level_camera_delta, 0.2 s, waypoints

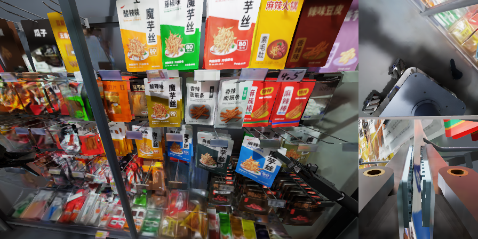R 458 355 429, -69 -42 59, 56 19 80, 5. L -493 306 246, 1 96 29, 77 -19 61, 84. Base. Camera 503, 0 38 93, 100 1 0

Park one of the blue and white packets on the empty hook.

R499506510505507496497 L500500500 B500500500
